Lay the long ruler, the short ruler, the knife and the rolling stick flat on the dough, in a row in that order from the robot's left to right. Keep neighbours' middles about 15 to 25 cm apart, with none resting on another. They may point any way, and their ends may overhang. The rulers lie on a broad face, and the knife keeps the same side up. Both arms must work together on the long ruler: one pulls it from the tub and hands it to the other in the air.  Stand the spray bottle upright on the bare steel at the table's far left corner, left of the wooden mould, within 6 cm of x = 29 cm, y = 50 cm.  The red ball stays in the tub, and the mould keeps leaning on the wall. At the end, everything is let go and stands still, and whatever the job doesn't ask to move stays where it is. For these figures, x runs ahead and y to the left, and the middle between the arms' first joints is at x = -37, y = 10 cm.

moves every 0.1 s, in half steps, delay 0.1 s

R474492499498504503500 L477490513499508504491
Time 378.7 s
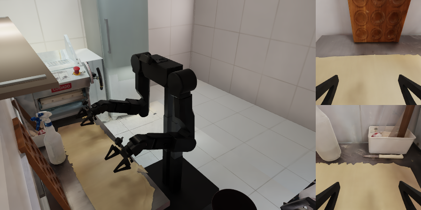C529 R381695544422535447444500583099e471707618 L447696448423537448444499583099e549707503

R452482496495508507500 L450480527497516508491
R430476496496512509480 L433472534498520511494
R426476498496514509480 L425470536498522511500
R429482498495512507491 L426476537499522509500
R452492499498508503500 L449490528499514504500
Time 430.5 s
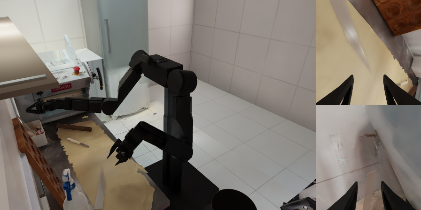C529 R307674541409505459462526589039e423687585 L448696455433573484426437525049e540697473

R504526483492498490500
R506528485492498490500
R503524488492500490500
R503524488492500490500
R503524485492500490500
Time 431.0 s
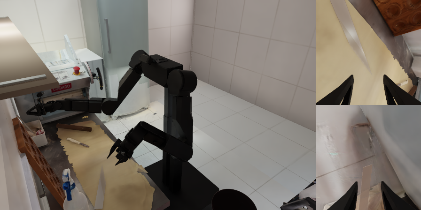C529 R307678542409509460464529589039e424687585 L448696455433572484426437525049e540697473

R503522485492498490500
R504514483493498493500
R503506485493500495500
R504502483494500498500
R504504483495498497500
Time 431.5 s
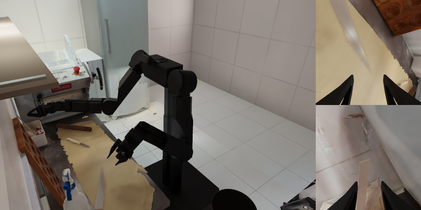C529 R307682543409512460466531589039e424687585 L448696455433572484426437525049e540697473

R505506482495498497500
R504504483495498497500
R506502485
R502496489
R501494496
R498494499
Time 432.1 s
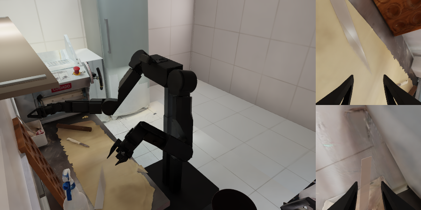C529 R307683541409513460466533588039e424687584 L448696455433572484426437525049e540697473

R498496499
hold
hold
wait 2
R486504488497496501500
R470506477494494501500
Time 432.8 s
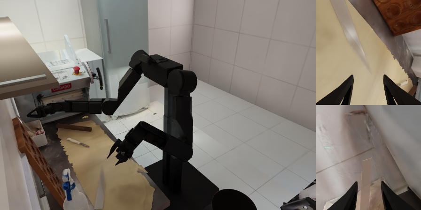C529 R307682540410512459465534587039e423686583 L448696455433572484426437525049e540697473

R460510480498494499500
R462512491
R469512510504500501500
R476510508
R479510503
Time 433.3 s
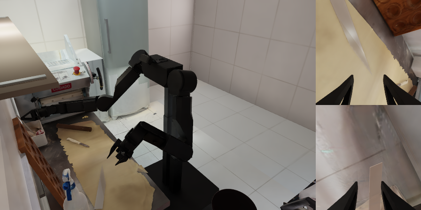C529 R301683533411510455462539584039e416679582 L448696455433572484426437525049e540697473

R478504504
R483502510
R483502510
R483502503
R484500506
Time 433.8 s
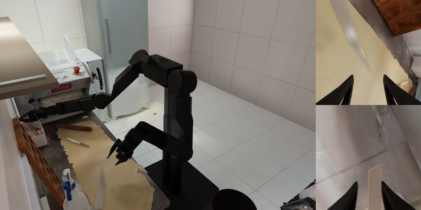C529 R298684531411510455462540584039e412675583 L448696455433572484426437525049e540697473

R484502513
R484504516
R487504515
R500500500500500500500
R500500500500500500500
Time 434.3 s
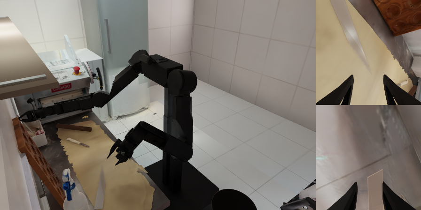C529 R297683530411508455461540583039e411673582 L448696455433572484426437525049e540697473

R506494509
R507502507
R504496508e509512501
R504506505
R504506505
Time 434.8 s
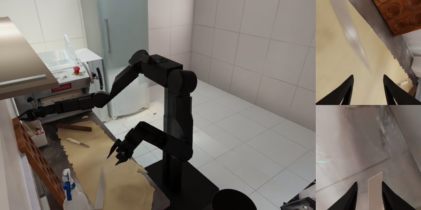C529 R297682531411508455461539583039e411673582 L448696455433572484426437525049e540697473

R504506505
R504506505
R503508502
hold
hold
hold
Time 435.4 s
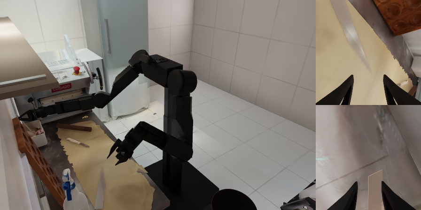C529 R297682532411508455461539583039e412674582 L448696455433572484426437525049e540697473

Re511504473
Re500500500
R498492499488504497500e505498482
R500494493517494507500e491494513
R488492525482508495500e503500488
R502500494515492506500e493496514
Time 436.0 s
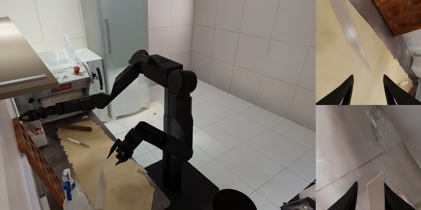C529 R298683530411508454461539583039e413675580 L448696455433572484426437525049e540697473

R492500519483508493500e505502489
R507506486520492506500e495498514
R494502515487508494500e506502487
R508506481518492505500e496498509
R494500515485508494500e506502487
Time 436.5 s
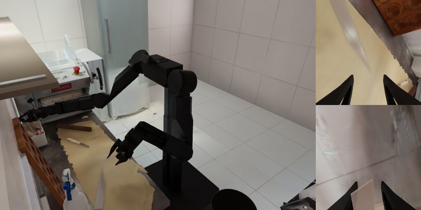C529 R297682531411508455461540583039e412674581 L448696455433572484426437525049e540697473

R507504483518492505500e495498511
R494498515487506494500e505502489
R508504481517492507500e495498511
R493500517488508497500e505502489
R508506481518492505500e495498511
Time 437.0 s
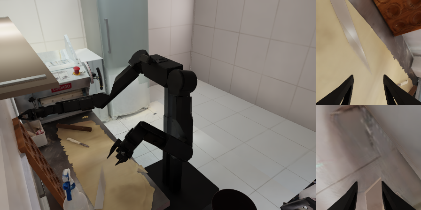C529 R297682532411507455461540583039e413675581 L448696455433572484426437525049e540697473

R493498517487508494500e505502489
R509504480520490506500e495498511
R493498514486508495500e506502487
R506506485518492505500e495498511
R494500515487506494500e505502489
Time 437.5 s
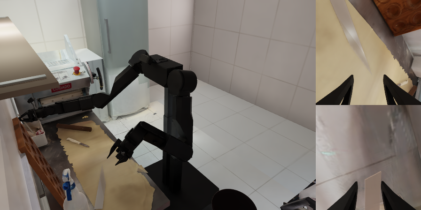C529 R297682532411508455462540583039e412675581 L448696455433572484426437525049e540697473

R508506484518492505500e495498511
R493498517486508495500e505502489
R508504481519492508500e495498511
R493500517486508495500e505502489
R508506481518492505500e495498511
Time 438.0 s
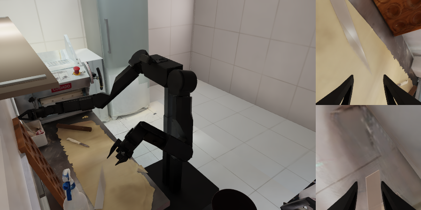C529 R297682531411507455461540583039e413675581 L448696455433572484426437525049e540697473

R493498517486508495500e505502489
R508504481518490505500e495498511
R493500517487508494500e505502489
R507504483517492507500e495498511
R494498513486506495500e506502487
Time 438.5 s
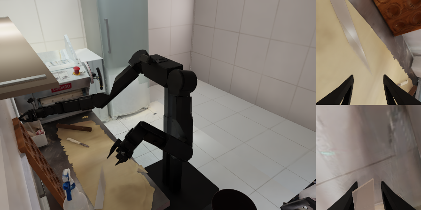C529 R297682532411507455461540583039e412674581 L448696455433572484426437525049e540697473

R507506486518492505500e495498511
R494500515487508494500e505502489
R508504481518492505500e495498511
R493498514486508495500e506502487
R507504483517492507500e495498511
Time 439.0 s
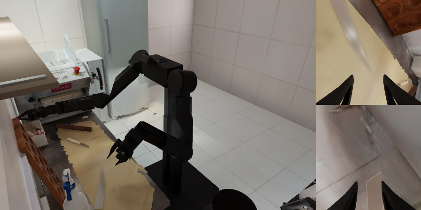C529 R297683531411508455462540583039e413675581 L448696455433572484426437525049e540697473

R494500515487508494500e505502489
R508508484521492505500e495498511
R493498517488506497500e505502489
R506502485517492507500e495498511
R492500516487508494500e505502489
